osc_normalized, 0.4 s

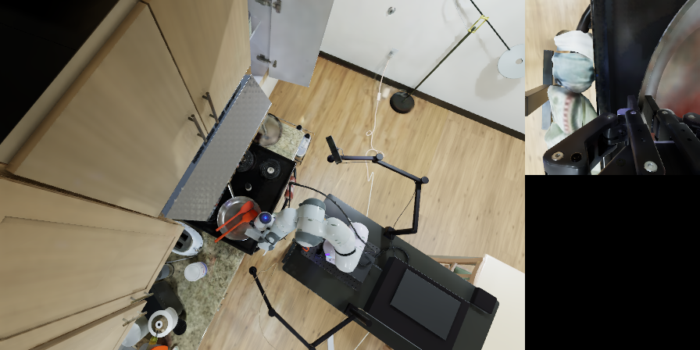R 470 175 137, 6 19 -98, 99 7 8, 14. Camera 377 250 1961, 14 -22 -97, -83 -55 0

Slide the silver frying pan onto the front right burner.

[-0.148, -0.246, 0.002, 0.005, -0.003, 0.215, 1.00]
